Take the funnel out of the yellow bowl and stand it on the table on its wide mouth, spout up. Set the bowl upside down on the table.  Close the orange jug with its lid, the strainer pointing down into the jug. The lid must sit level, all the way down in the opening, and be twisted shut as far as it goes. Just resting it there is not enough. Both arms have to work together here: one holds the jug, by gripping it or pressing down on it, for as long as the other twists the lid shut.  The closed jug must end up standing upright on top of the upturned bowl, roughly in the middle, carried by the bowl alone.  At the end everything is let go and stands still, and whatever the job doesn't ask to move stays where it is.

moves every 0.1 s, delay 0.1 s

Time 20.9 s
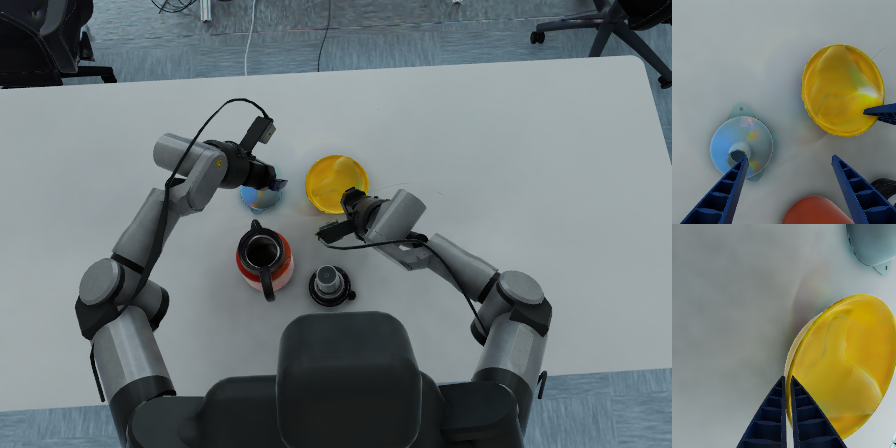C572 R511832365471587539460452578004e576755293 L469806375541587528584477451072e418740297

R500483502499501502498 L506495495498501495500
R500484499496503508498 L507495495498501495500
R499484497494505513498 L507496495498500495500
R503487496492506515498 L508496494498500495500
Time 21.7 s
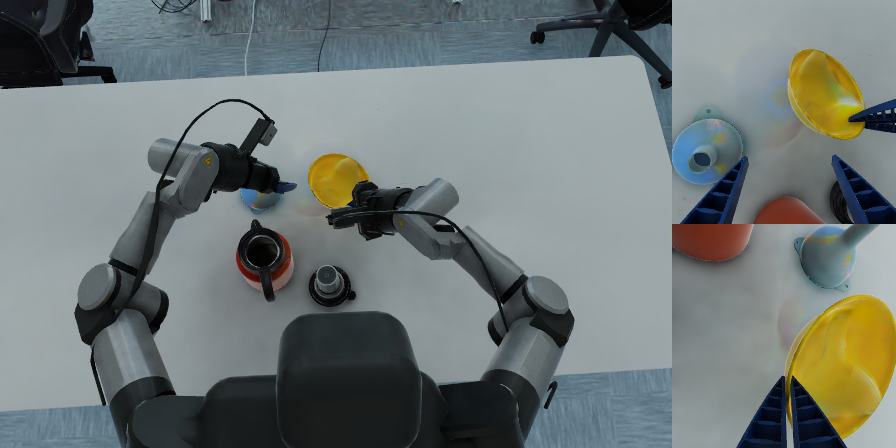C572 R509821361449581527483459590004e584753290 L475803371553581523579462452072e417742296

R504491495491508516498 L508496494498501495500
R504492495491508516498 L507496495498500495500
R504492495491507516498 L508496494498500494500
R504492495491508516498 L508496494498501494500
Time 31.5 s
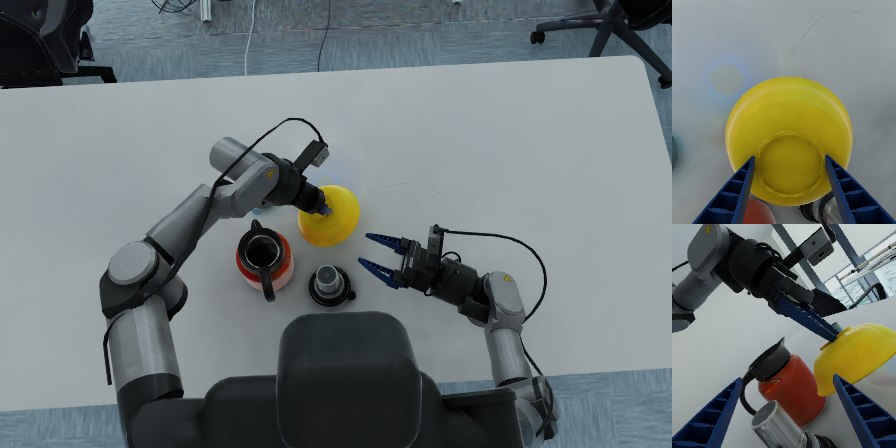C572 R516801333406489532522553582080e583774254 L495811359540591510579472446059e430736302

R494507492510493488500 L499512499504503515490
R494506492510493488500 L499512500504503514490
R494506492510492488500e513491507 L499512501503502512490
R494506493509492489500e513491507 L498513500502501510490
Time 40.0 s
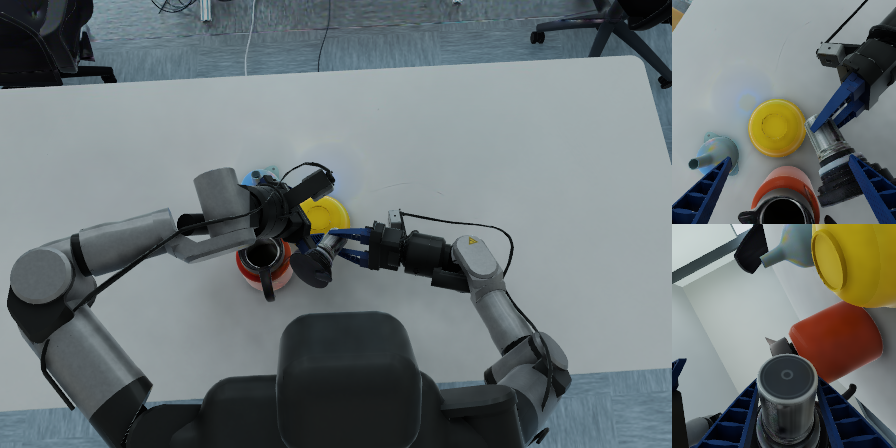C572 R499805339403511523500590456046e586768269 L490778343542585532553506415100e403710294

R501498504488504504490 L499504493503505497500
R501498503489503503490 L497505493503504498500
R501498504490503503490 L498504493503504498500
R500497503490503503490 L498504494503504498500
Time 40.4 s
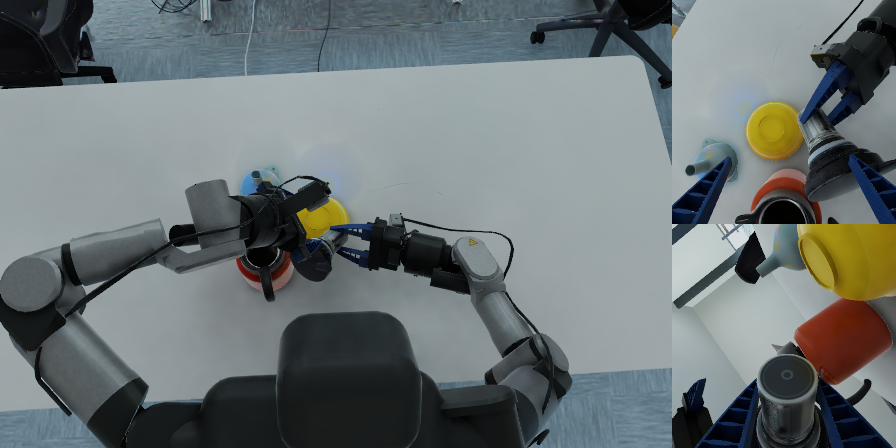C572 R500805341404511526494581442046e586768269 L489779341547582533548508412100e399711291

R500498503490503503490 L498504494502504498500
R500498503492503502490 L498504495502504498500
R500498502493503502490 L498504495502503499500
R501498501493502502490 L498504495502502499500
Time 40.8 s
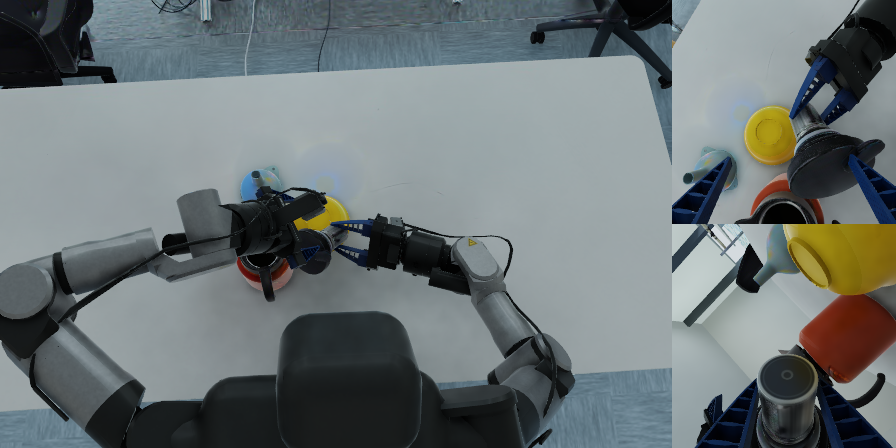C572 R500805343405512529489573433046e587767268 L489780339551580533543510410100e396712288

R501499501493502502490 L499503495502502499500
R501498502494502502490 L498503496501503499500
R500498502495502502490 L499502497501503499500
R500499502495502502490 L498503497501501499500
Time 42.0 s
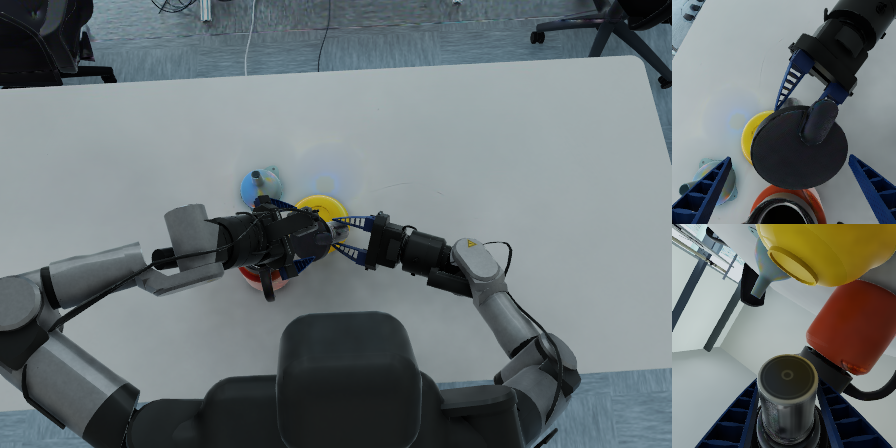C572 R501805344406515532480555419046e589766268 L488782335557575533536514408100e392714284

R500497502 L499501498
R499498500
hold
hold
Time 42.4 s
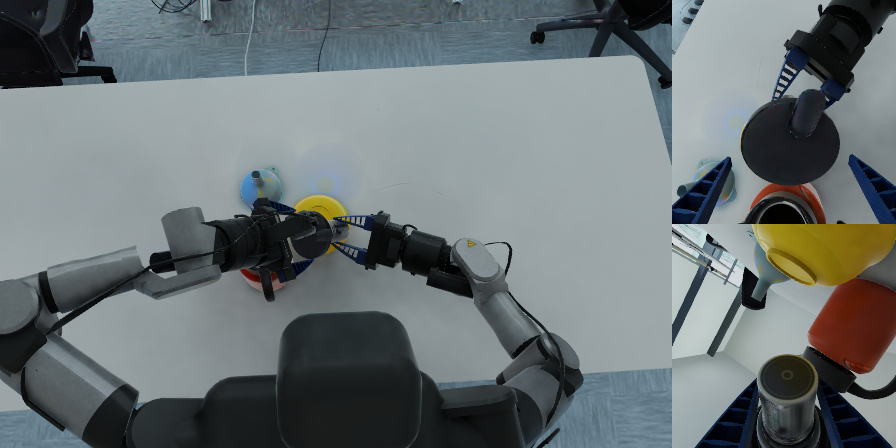C572 R500804345407515533479553418046e590765268 L487783334558575533534514407100e391715283

L503503501503502501500
L506507502505505502500
L507509501503505502500
L506509503502503501500
L505508503
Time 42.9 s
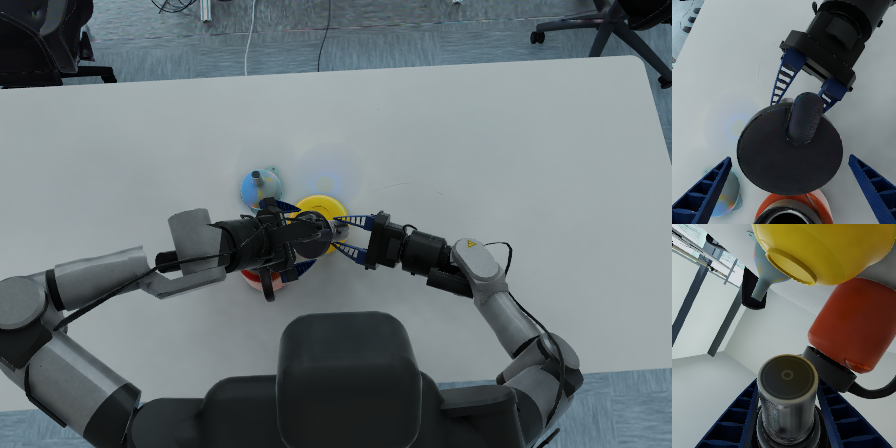C572 R500804345407515533479553418046e590765268 L489785335558574534529520406100e392717284

L505508502
L504506502
L503505502
L502504501
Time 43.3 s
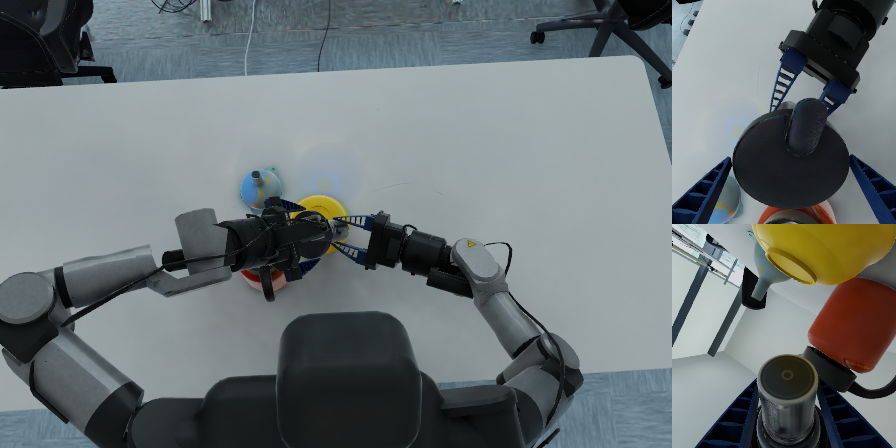C572 R500804345407515533479553418046e590765268 L491787336558574534528521406100e394719286

L501503500
L500501500499500500470
L499501500499500500470
L499501500500500500474
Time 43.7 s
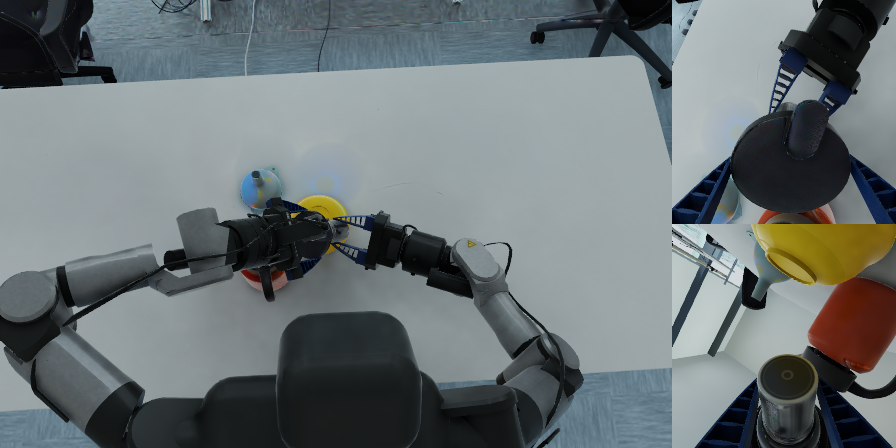C572 R500804345407515533479553418046e590765268 L492788337559574533528520406097e394719286

L499501500500500500474
L499501500500500501474
R500499500500500500530
R500499500500500500530
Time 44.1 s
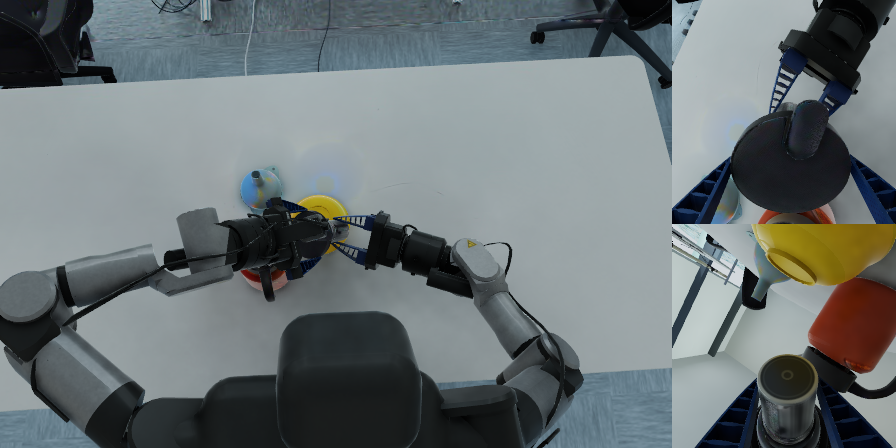C572 R500804345407515533479553418052e590765268 L491788337558574533528520406097e394719286

R500500500500500500524
R501502500500500500505 L501498501
R501502500 L501498501
L501498501
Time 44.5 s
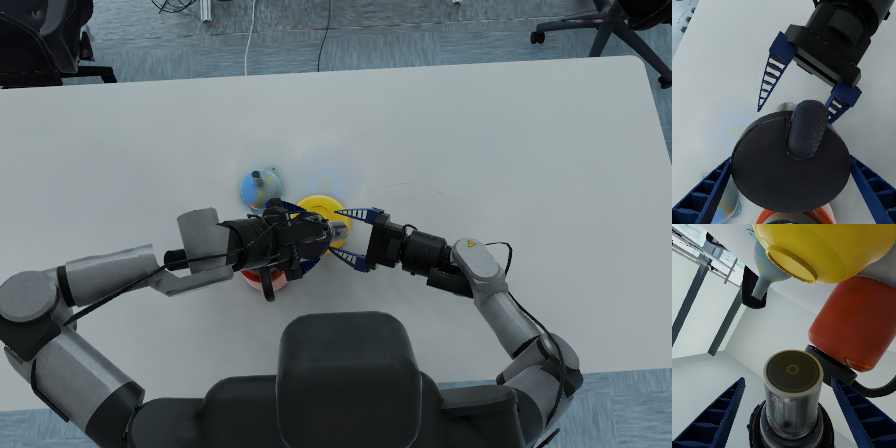C572 R500804345407515533479553418075e590765268 L491788336558575533528520406097e394719286

hold
R505499498 L498500501
R510499496 L496500502
R513499495 L494501503
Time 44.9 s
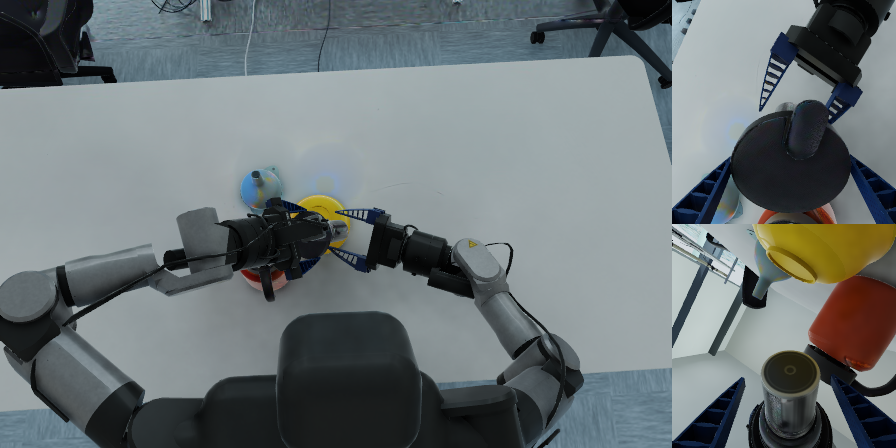C572 R502803344407514533479553418075e591765267 L491788337558574533527521406097e394719286

R513499495 L493502502
R513498495 L493501501
R513498495 L493500500499499501490
R508499494505498499500 L494498500498499502490
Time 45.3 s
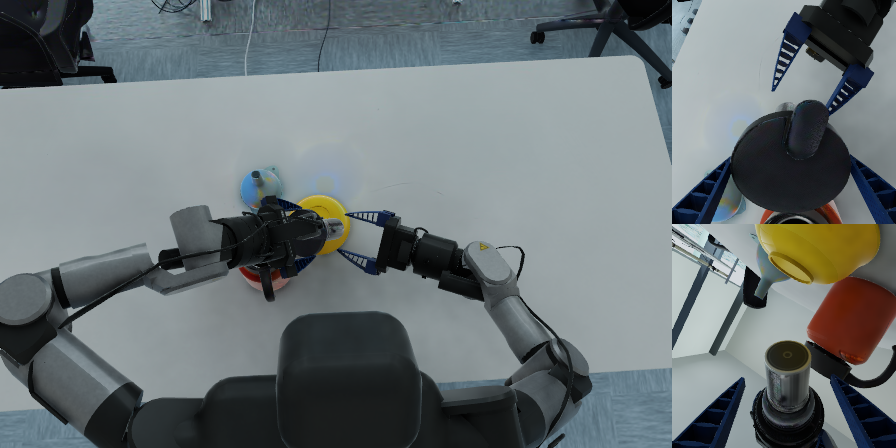C572 R507803343407514533479553418075e593765265 L488788337558575533528520406097e393718285

R503501492510497499500 L495496500498500503490
R497503492515497499500 L495495501499500503490
R493504492517496499500 L495495501499500503490
R492504493518495499500 L496495500499500503490
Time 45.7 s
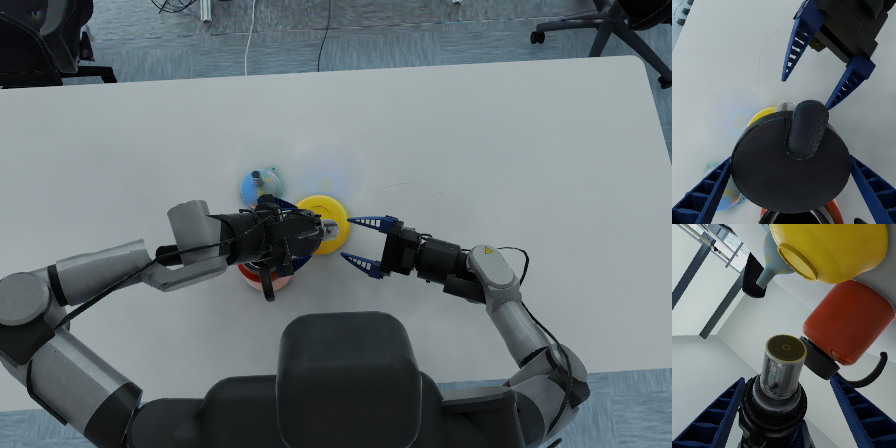C572 R507803340405510531483567428075e592766264 L487787337555577531527519406097e393716285

R492503493518496498500 L496494501499500503490
R491502494518496498500 L496494500498500503490
R491503493518495499500 L496494500498499503490
R491503493518495499460 L496494500499499503490
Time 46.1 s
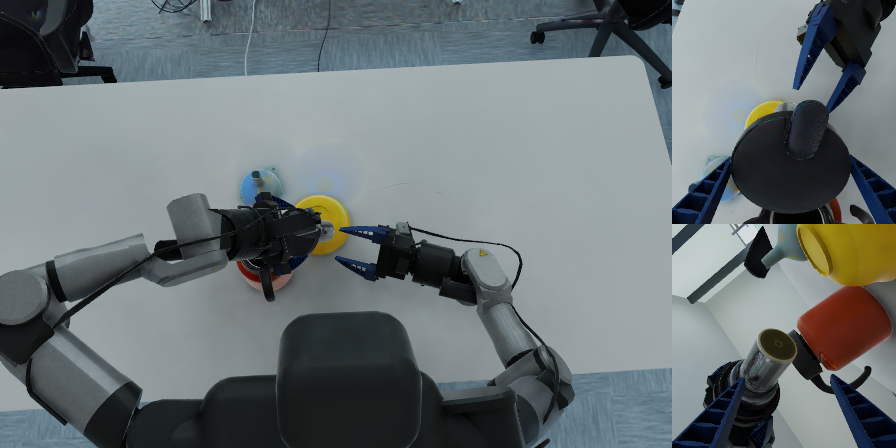C572 R503805336403503525490586451075e586770264 L485784337551581529527517405097e394713286

R490502494519496498460 L496494500499500503490
R491502494519496498467 L496494500498500503490
R491502493518495499487 L496494501498500503490
R491502494518495499500 L497494500499500503490
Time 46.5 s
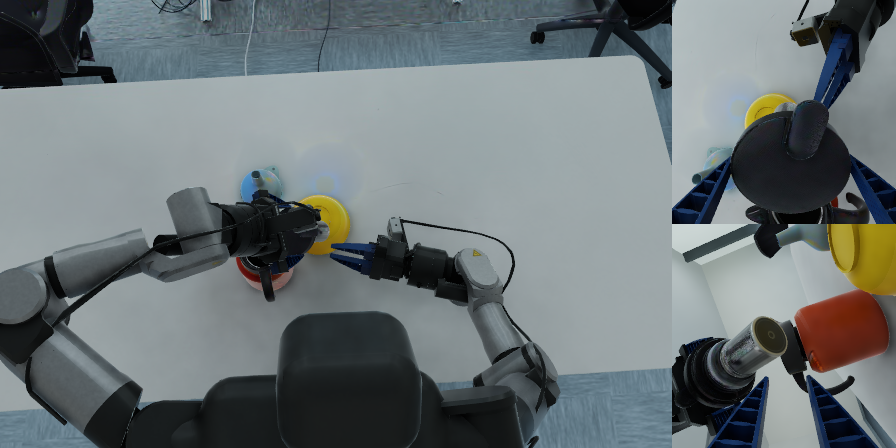C572 R500805333402499520494596473031e581771266 L483782337548583527526516405097e395711287

R490502494519495498500 L497495499499500503490
R490502494519495498500 L497495499498500503490e503501503
R491502494519495499500 L497494500498500503490e503501503
R491502494518495499500 L498495499499500503490
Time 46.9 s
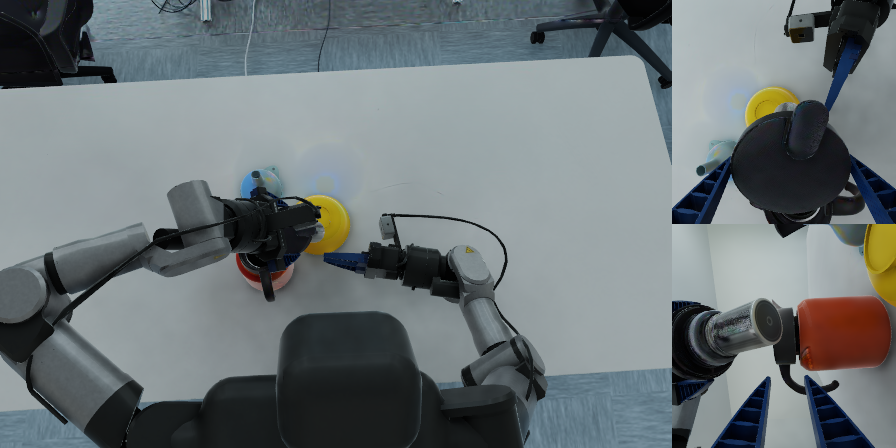C572 R496807329401497512497600501029e576772269 L482780336544586525525515404097e396710288

R490502494518495498500 L497495499499500503490
R490502493519495498500 L497494499498500503490
R491502493519495498500 L496494500498500503490
R491502493518495499500 L497494500499500503490
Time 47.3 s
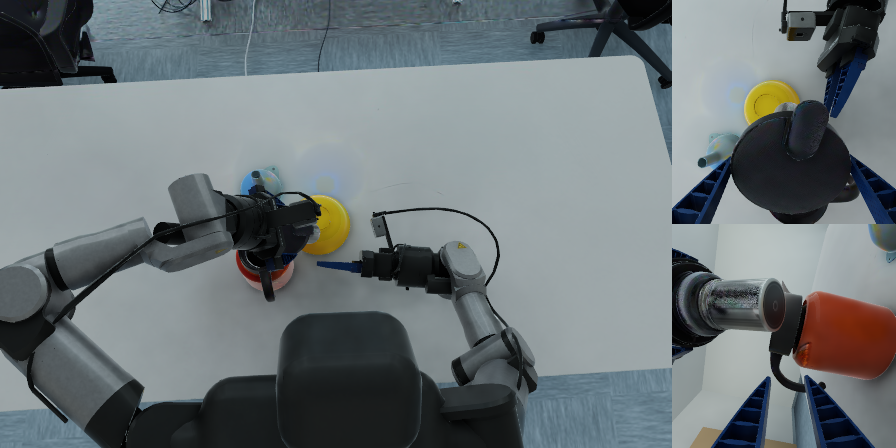C572 R493808326400496504498596529029e572772273 L480778336540589523525514404097e397709289

R490502493518495499500 L497495500499500503490
R490503493519495498500 L497495499498500503490
R490502492519495498500e500496506 L497495499498500503490
R490502492518495498500e501496506 L497494500499500503490
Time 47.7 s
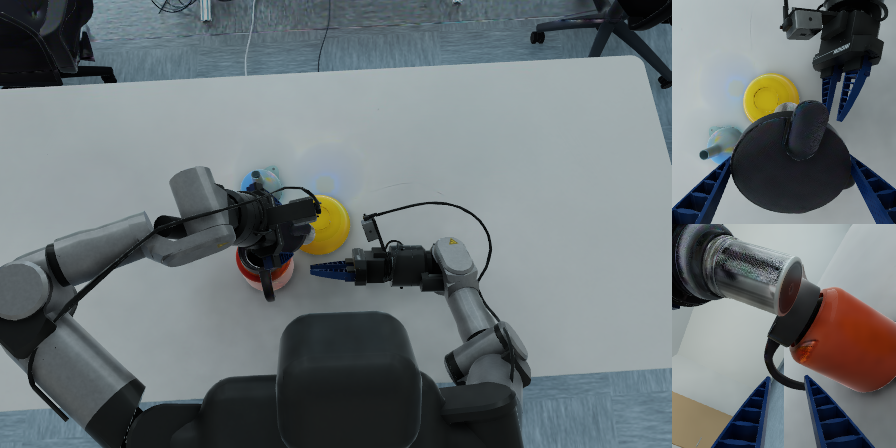C572 R489809323400498496496582557029e570771275 L479776335536591521524512404097e398707290

R491504491519494497500 L497494500499500503490
R491503492519494498500 L497494500498500503490
R491502492519495499500 L497494499498500503490
R490502491519495498500 L497494499499500503490
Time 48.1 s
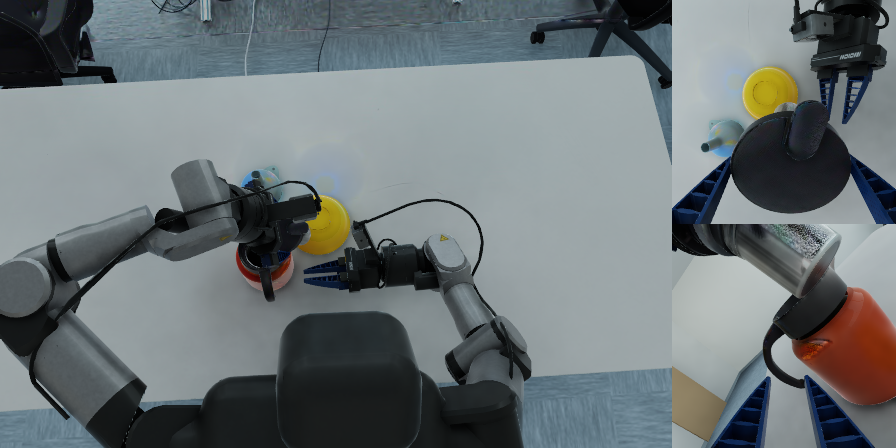C572 R485811319401503488493563577029e569771277 L477774335532593518524511404097e400705291

R491503491518495498500 L497495500499500503490
R495502494511496499500 L498497500
R496502495509497499500 L498497500499500502490
R494502494513497499500e506497502 L497497499
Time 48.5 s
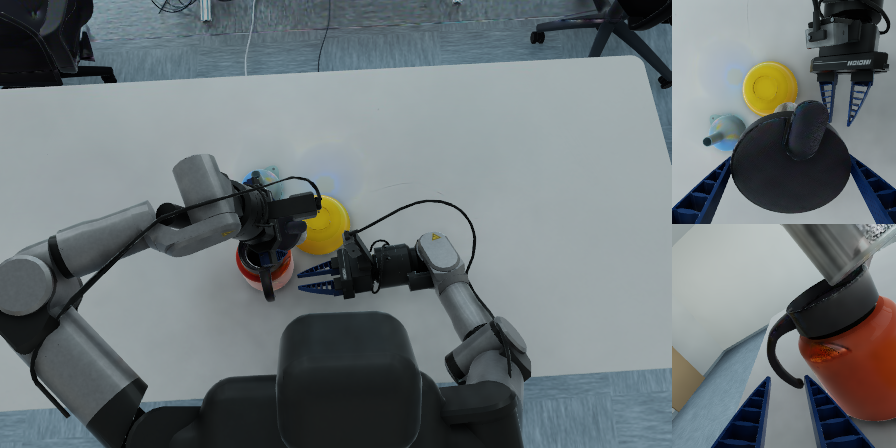C572 R483812317402507484489547588029e570771276 L476772335529594517524510403097e401703292

R494502494512497499500e507497502 L498497500499500502490
R496504493510496498500 L497497499e504490501
R495502495511496498500 L498497499499500502490e504489501
R495502496510497499500 L496497500
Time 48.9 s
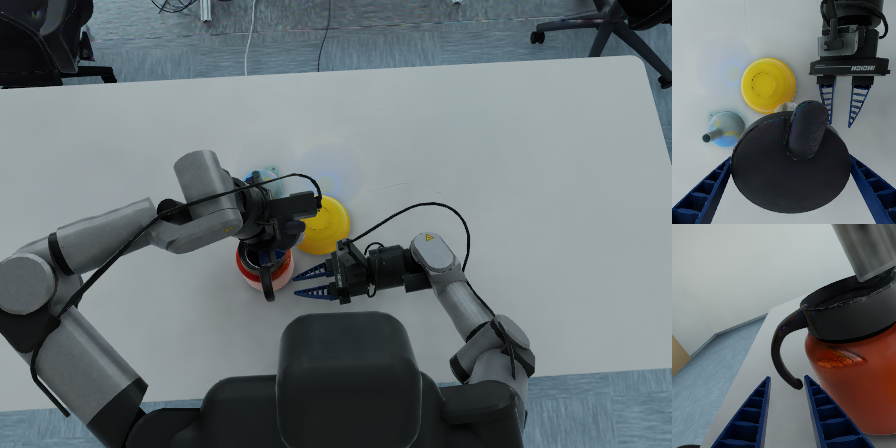C572 R481813315402510482486533593029e571770277 L476771335527595516523510403097e402702292

R496501496509498499500 L498498500499500502490
R496501496508498499500 L498499500
R497502495507498499500 L498499499499500502490
R498503496506498499500 L497499499e503491500
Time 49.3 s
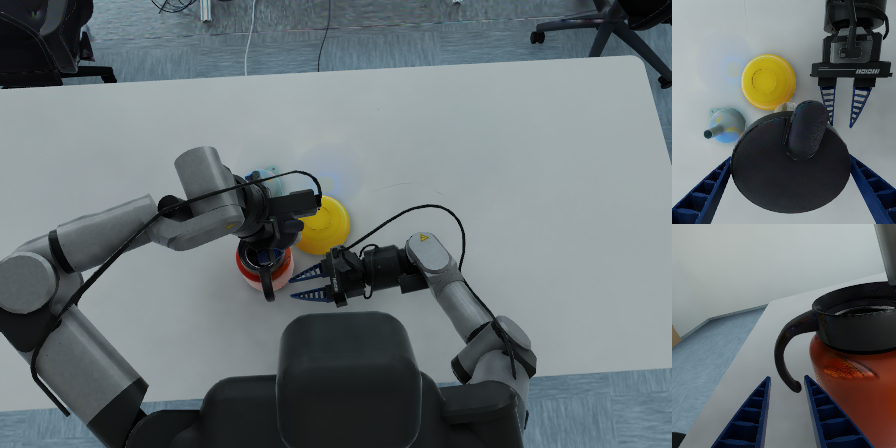C572 R479813314403514480484521596029e572770276 L475770335525596515523509403097e403700293

R498502496506498499500 Le503490500
R498502497506498499500 L497498501499499501490
R498502496506498499500 L498498500
R498502496506498499500 L498499500499500502490
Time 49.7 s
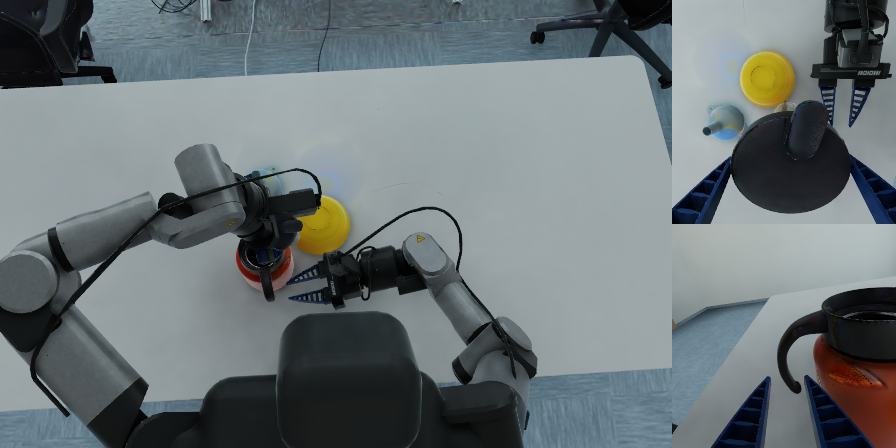C572 R478813313403516479481513597029e572770276 L474769335524596514524508403097e404697292

R498502496506498500500 L498499499
R498502497506498500500
R497502496506498499500e504498501 L498499499e503491499
R497501496506498499500e505498501 L498499499499500502490e503490499
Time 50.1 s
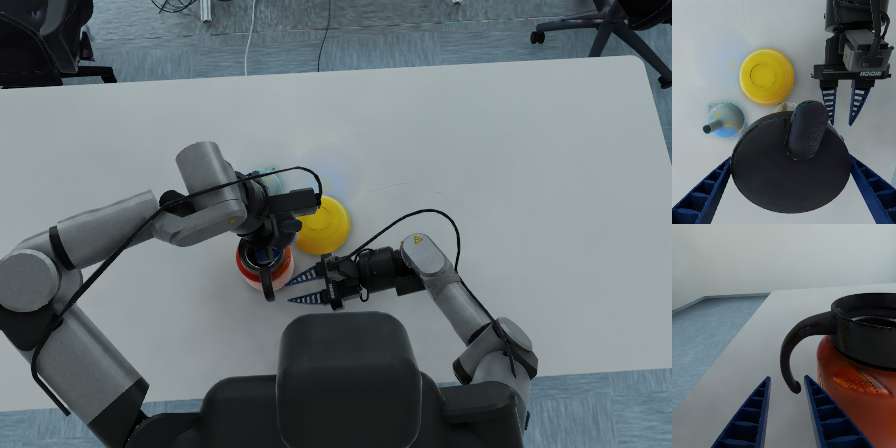C572 R476814311404519479479503598029e572770275 L474769334523596513523507403097e405696293

R498502496506498499500 L497498501
R498501498505499499500
hold
R501501499
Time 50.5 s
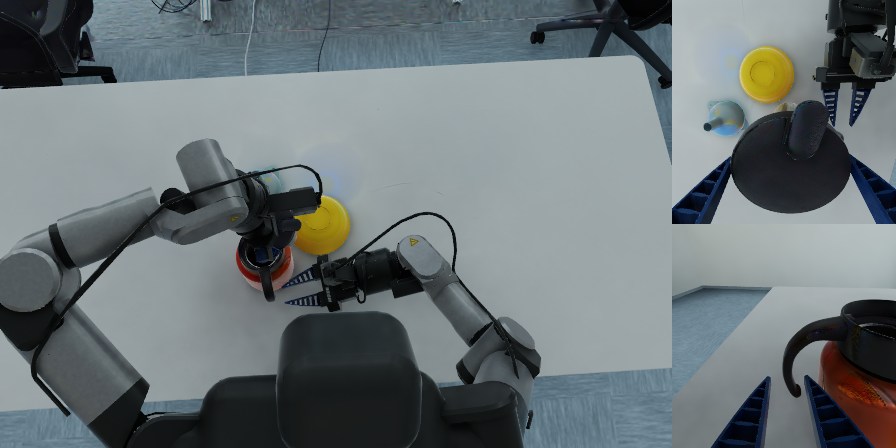C572 R476814311405521479478497597029e573770275 L474768334522597513523508403097e405694293

R501502499
R501501499
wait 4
R495502499499500500500 L498501499499500502490
R491504499498500500500 L496501499498500503490
R488504499 L495501499498500503490
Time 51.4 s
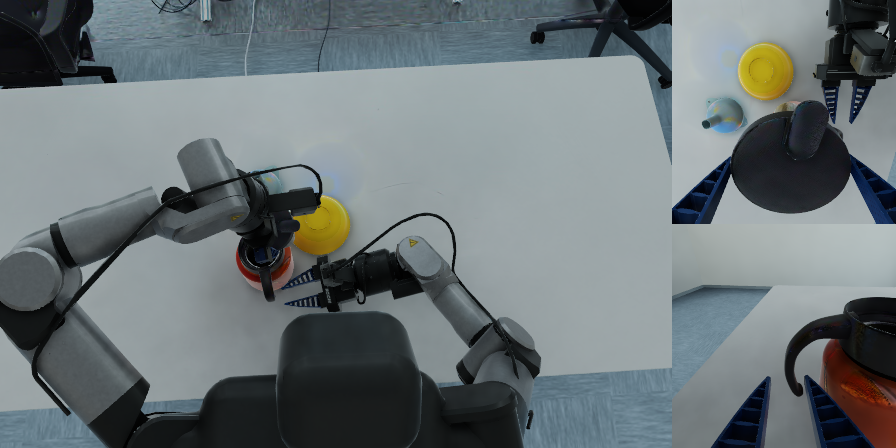C572 R474815310405521478477499597029e573770275 L472768334519598511523506403097e406694293

R488502500499500500500 L495502500499500503490
R492501500 L497502500
R492501500 L497501500499500502490e505490499
R492501500 L497501500e506488499
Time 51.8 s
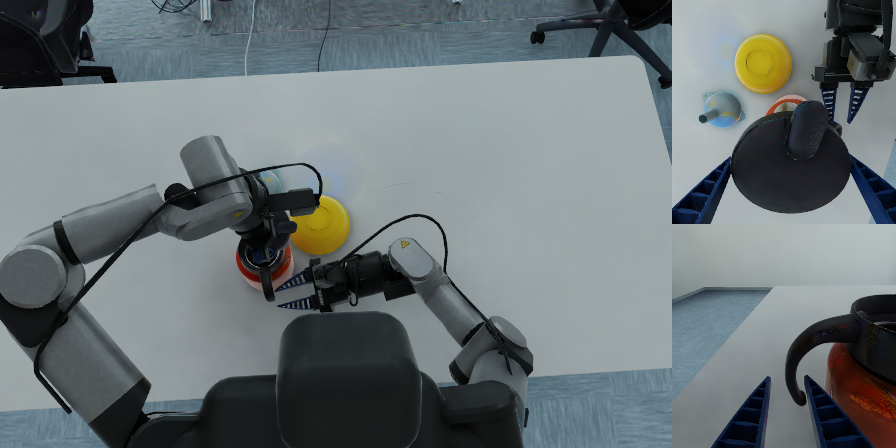C572 R471816309405521478477500597029e570771276 L471769333516598509522505403097e407693294

R491501500 L497500501499500502490
R495501501 L498500501
R495500500 L498500500500500502490
R494500500 L497501500499500502490
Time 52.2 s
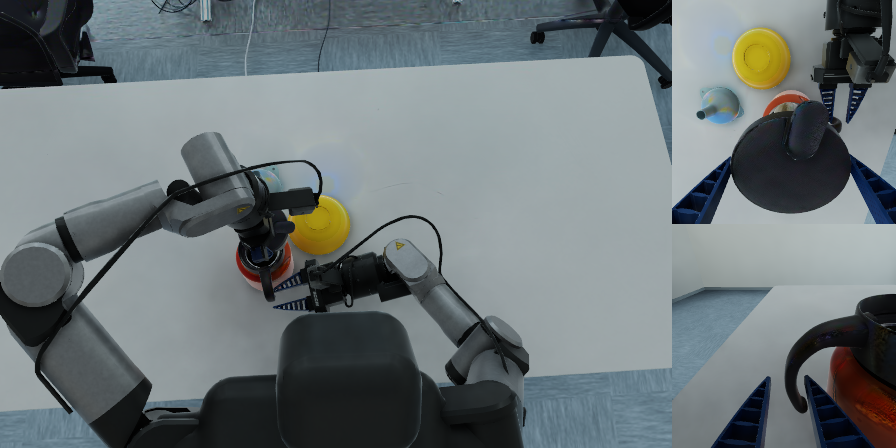C572 R469817309405521478477500597029e568771276 L470769334514599508523505403097e409691294

R493500500 L497501500
R494500500 L498501500499500501490e504491499
R495500501 L497502499499500502490e506490499
R495500500 L496500501500500503490
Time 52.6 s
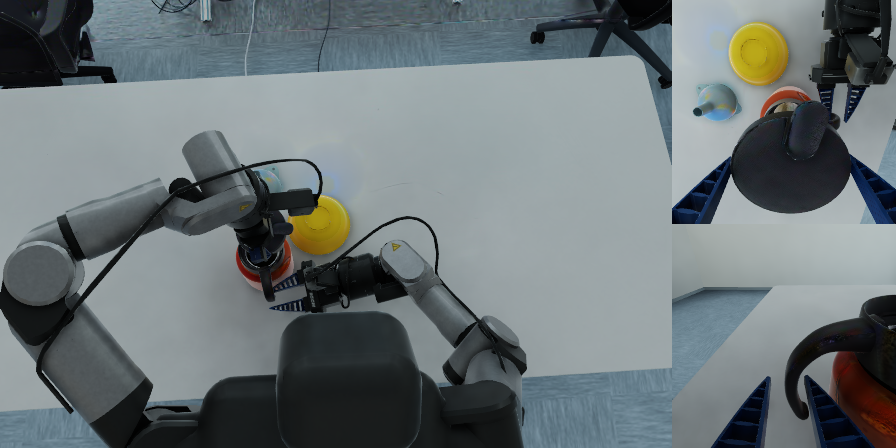C572 R467817308405521478477500597029e567772276 L469770333512599506522503403097e410690294

R495500501 L497501500499500502490
R496500501 L498501500
R497499501 L497501500499500502490
L496501499e506493500
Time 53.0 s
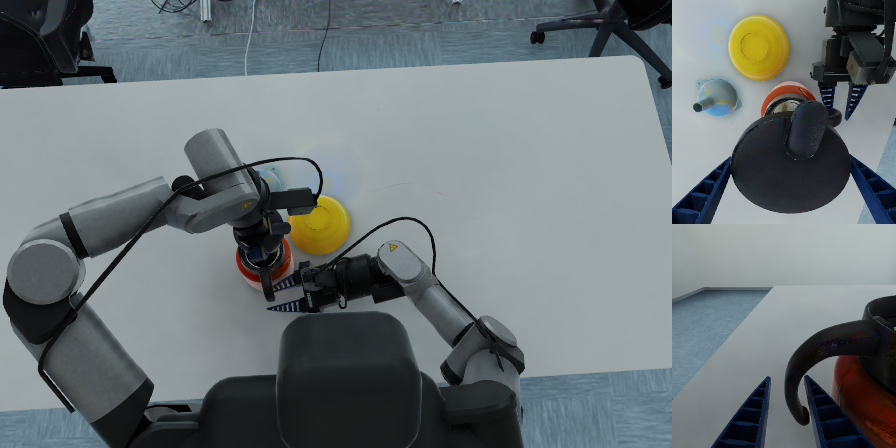C572 R466818308405521478477500597029e566772276 L467770333509600505522503402097e412688294

L497501499499500502490e506492500
R499499501499500500471 L496501501499500503490
R499499501499500500471 L496501500499500503490
R499499501500500500485 L497501500499500502490
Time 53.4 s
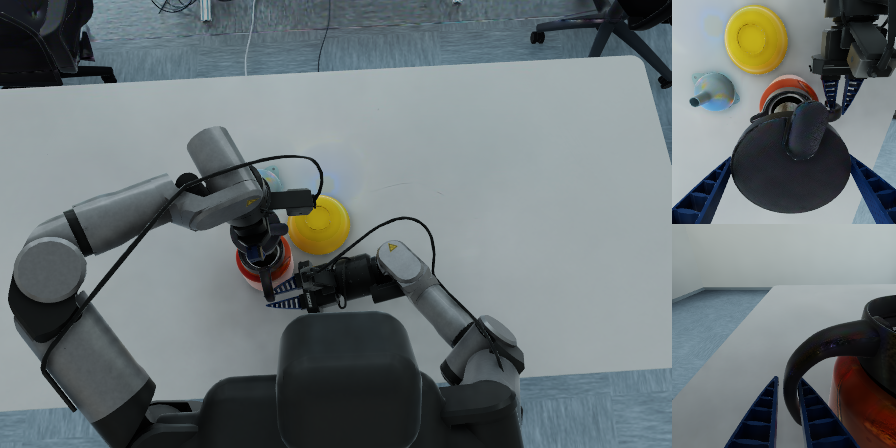C572 R466818308405521478477501597012e566772276 L466770333505600503522502402097e413687295

R499499500500500500490 L497501500499500502490
R499499500500500500490 L496501499498500502490
R500499500500500500490 L496501499498500502490
L498501500e505495500
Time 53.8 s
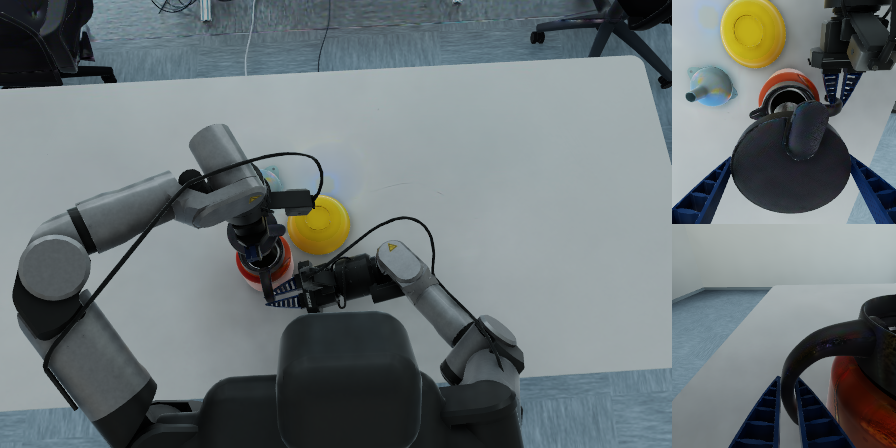C572 R466818308405521478477501597012e566772276 L465771333503600501521501402097e414686295

Le504495499
hold
hold
hold
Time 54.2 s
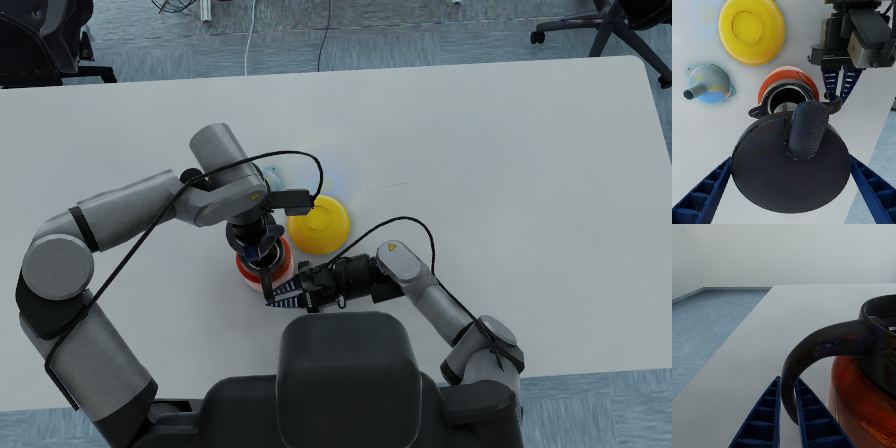C572 R466818308405521478477501597012e566772276 L464771333502600501521500402097e415685295

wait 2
L501506500
L501511500500500501490
L500514499
L500515498
L500515498
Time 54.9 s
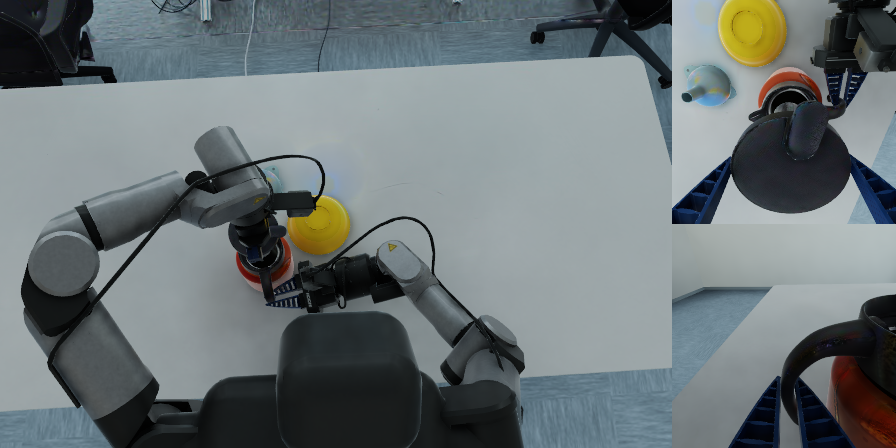C572 R466818308405521478477501597012e566772276 L465775333502600501522501402097e416687296

L499515498
L499514498
L499514498
L500514498
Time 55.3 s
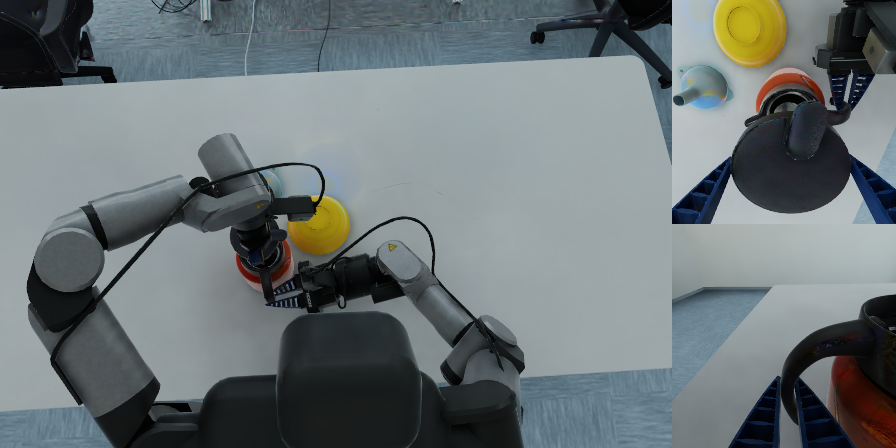C572 R466818308405521478477501597012e566772276 L465781333502600501522501402097e416689297

L500515498
L499515498
L499515498
L499514498
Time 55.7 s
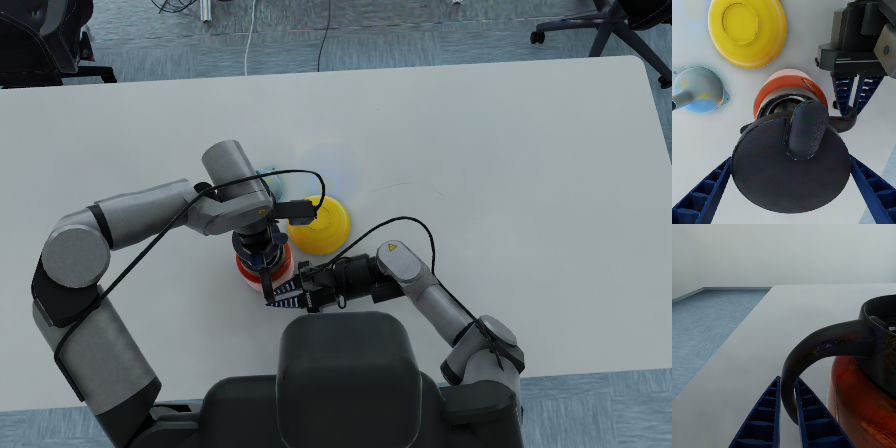C572 R466818308405521478477501597012e566772276 L465786333502600501522501402097e417691298

L500514498
L500509499
L499508499e498510502
L499509500e497511502
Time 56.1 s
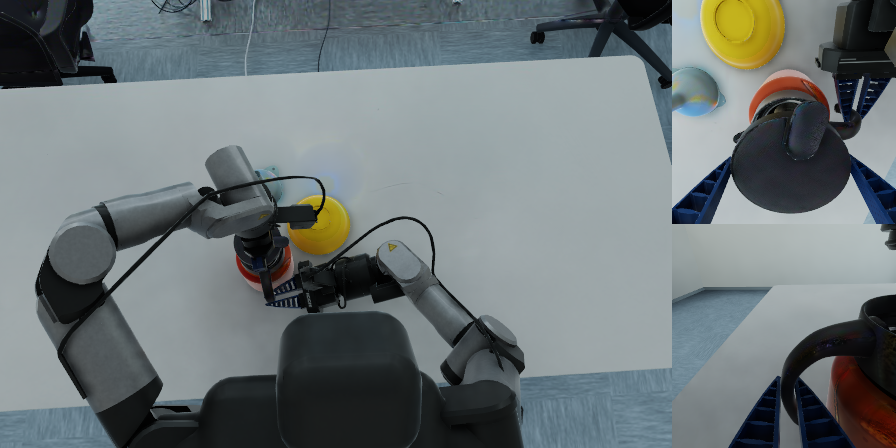C572 R466818308405521478477501597012e566772276 L465790333501600501521501402097e417694300

L500509498
L500508499
L500508500
L499508499
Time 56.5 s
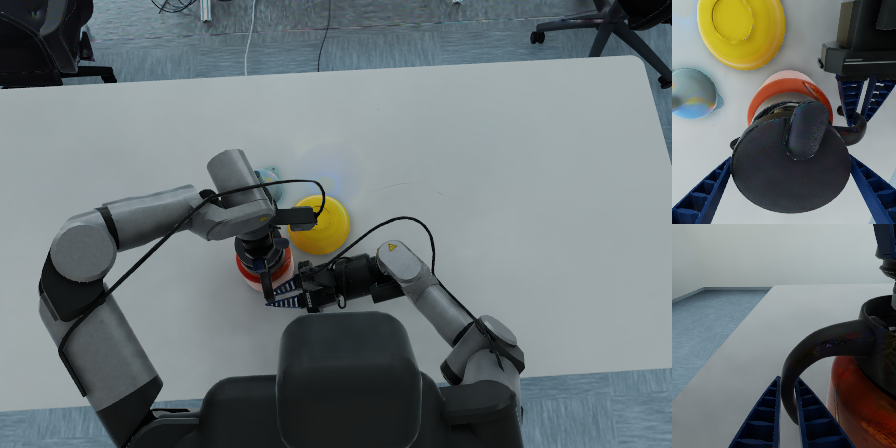C572 R466818308405521478477501597012e566772276 L465794333502600501521500402097e417697300

L499507499
L500506500500501501490
L500506500
L499505499e499508501
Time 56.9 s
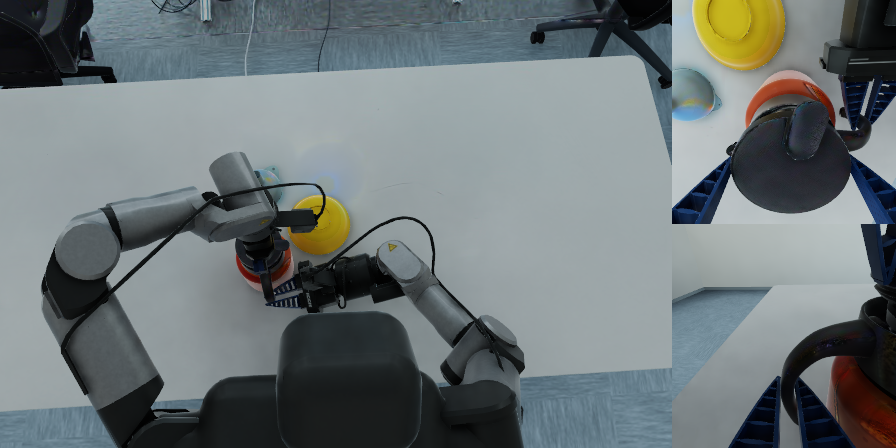C572 R466818308405521478477501597012e566772276 L465796333501600501521501402097e417698301

L499505499e498508501
L500504499
L500504500
L500503500
